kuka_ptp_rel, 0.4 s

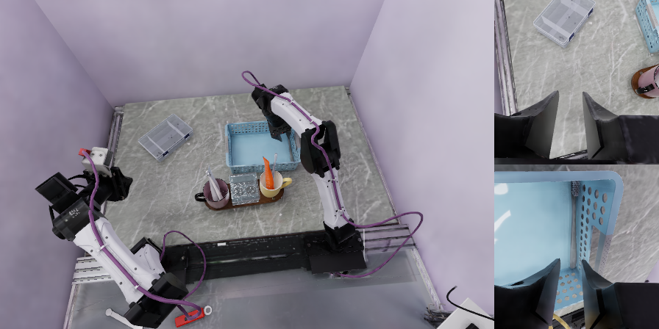R joints 23 133 120 -75 24 20, 418 -192 93, 19 -36 -91, 0 -93 36, 29. L joints 43 44 55 -57 47 35, 207 347 261, 85 -21 -48, -23 -97 2, 34. Camera -148 -1 940, 47 -3 -88, -10 -100 -2

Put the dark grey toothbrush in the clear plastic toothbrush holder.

R: PTP_REL {A1 -0.62, A2 2.02, A3 1.98, A4 -0.28, A5 -0.45, A6 -0.08}
L: GRIP(34.0)
